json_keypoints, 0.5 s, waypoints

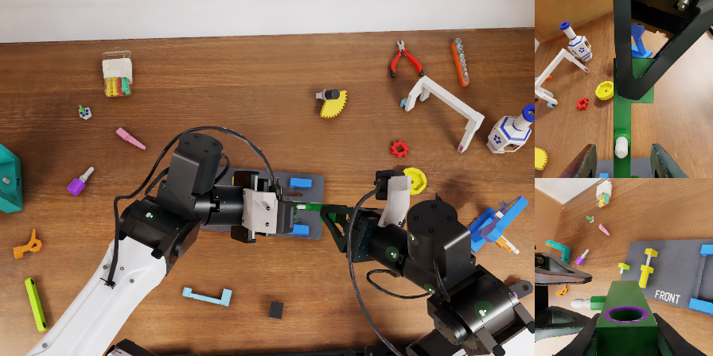R 226 -79 250, 61 62 -49, 17 -71 -68, 28. L 239 -19 248, 8 -90 -42, -93 8 -35, 34. Camera 33 35 906, 36 -2 -93, -4 -100 1
{"right": {"points": [152.8, -153.6, 309.1, 221.7, -62.1, 266.1, 230.0, -96.4, 233.4]}, "left": {"points": [230.1, 89.2, 298.7, 213.9, -17.1, 238.9, 264.5, -21.6, 257.8]}}

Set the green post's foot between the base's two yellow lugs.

{"right": {"points": [152.7, -153.7, 309.1, 222.9, -67.1, 261.5, 228.9, -91.4, 238.3]}, "left": {"points": [231.5, 93.1, 299.8, 213.8, -13.5, 241.0, 264.9, -18.7, 260.7]}}
